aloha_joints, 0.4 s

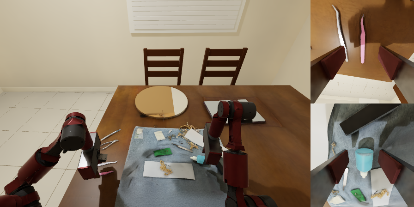R joints 136 -103 -86 -89 -16 134 96, 476 -230 48, 1 0 -100, -98 19 -1, 53. L joints -118 -85 143 -121 -34 130 9, 426 253 49, 0 1 -100, -99 -17 0, 58. Torso joints 502. Base. Camera 91 0 662, 79 0 -61, -1 -100 -1
[-2.068, -1.480, 2.497, -2.106, -0.592, 2.270, 0.151, 0.63, 2.380, -1.796, -1.500, -1.547, -0.282, 2.332, 1.674, 0.58, 0.502, 0.000, 0.000, 0.000]

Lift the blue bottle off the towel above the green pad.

[-2.068, -1.480, 2.497, -2.106, -0.592, 2.270, 0.151, 0.63, 2.352, -1.795, -1.500, -1.536, -0.276, 2.294, 1.679, 0.57, 0.502, 0.000, 0.000, 0.000]
